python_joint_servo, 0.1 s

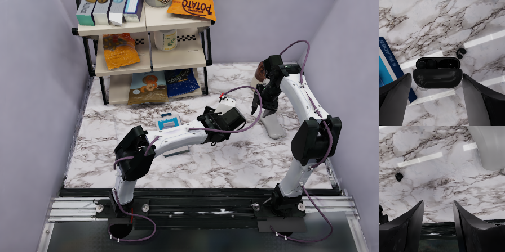R joints 6 105 98 -72 -1 21, 352 -248 154, 19 5 -98, -24 -97 -10, 42. L joints -62 111 90 -35 -37 -31, 299 -59 131, 74 -11 -66, -26 -95 -14, 69. Camera -184 54 959, 50 -1 -86, -1 -100 1
right.servo_j([0.113, 1.830, 1.712, -1.248, -0.014, 0.365])
right.gripper.move(0.042)
left.servo_j([-1.081, 1.929, 1.574, -0.618, -0.642, -0.546])
left.gripper.move(0.069)

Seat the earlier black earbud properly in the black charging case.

right.servo_j([0.150, 1.919, 1.701, -1.275, -0.069, 0.560])
left.servo_j([-1.106, 1.771, 1.380, -0.263, -0.805, -0.419])
left.gripper.move(0.028)
